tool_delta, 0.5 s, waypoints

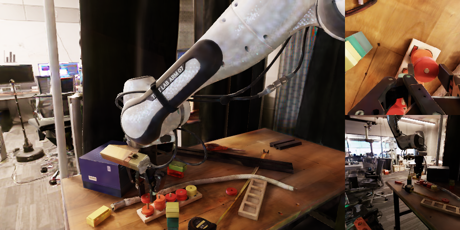R -85 394 584, 1 100 0, -82 1 58, 35. Camera 461, -1 25 97, 100 3 0

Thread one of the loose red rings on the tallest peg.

R500499508499500500465
